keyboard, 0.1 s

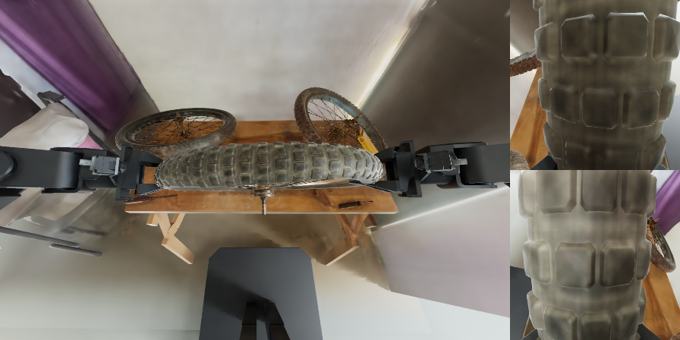R 211 301 167, -91 40 15, -1 -37 93, 35. L -171 305 164, 90 41 17, 1 37 -93, 35. Base. Camera 619, 0 87 50, 100 0 0

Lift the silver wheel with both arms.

R> d1 r7 w5 k4 x35 L> d1 r8 w5 k4 x35
